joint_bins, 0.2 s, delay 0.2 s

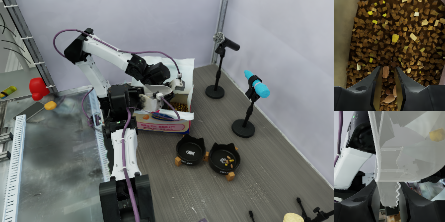R joints 81 71 53 6 20 85, 86 113 312, 47 86 -19, 4 -23 -97, 26. L joints -32 70 46 -29 -9 -12, 260 163 114, 58 -18 -80, -29 -96 0, 17. Camera 8 -529 843, 24 65 -72, 94 -34 0

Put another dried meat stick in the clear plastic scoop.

128 128 128 128 128 128 0 128 128 128 128 128 128 47
